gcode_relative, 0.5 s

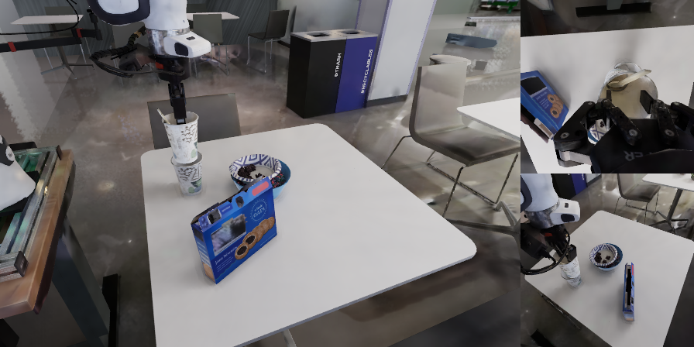R 453 -65 236, -1 1 -100, 7 100 1, 52. Camera 401 -761 553, 29 76 -57, 94 -35 1

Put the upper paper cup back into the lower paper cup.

G91 G1 X0.7 Y18.2 Z-2.9 A-0.2 B0.1 C-5.3 S52.4
